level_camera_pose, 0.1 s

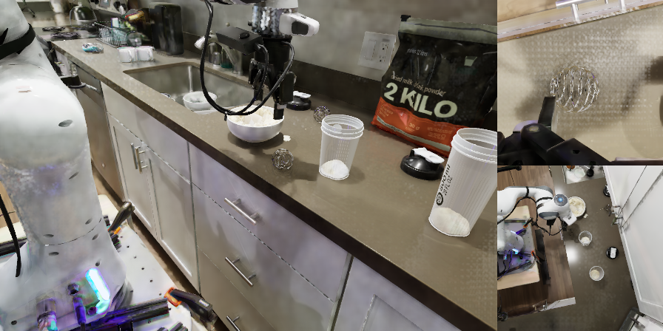R 49 262 681, -2 100 -1, -45 0 89, 88. Camera 404, 1 51 86, 100 -2 0
R512566420498600499455500589088

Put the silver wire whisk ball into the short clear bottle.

R518570419500600499460501592088
